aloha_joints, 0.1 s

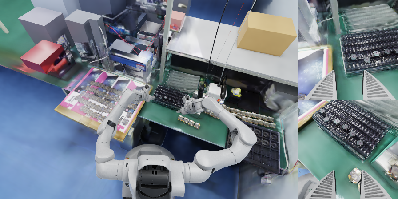R joints 5 -73 -77 -113 121 -59 -40, 547 -239 167, 39 15 -91, 34 -94 -1, 58. L joints 24 20 34 -89 -58 76 19, 694 19 165, 56 -32 -76, -51 -86 -1, 61. Camera -145 30 1332, 57 0 -82, 3 -100 2
[0.425, 0.350, 0.587, -1.557, -1.015, 1.329, 0.338, 0.51, 0.082, -1.266, -1.346, -1.965, 2.112, -1.028, -0.695, 0.48]

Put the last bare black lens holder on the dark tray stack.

[0.440, 0.405, 0.563, -1.606, -1.034, 1.352, 0.320, 0.52, 0.082, -1.266, -1.346, -1.965, 2.112, -1.028, -0.695, 0.50]
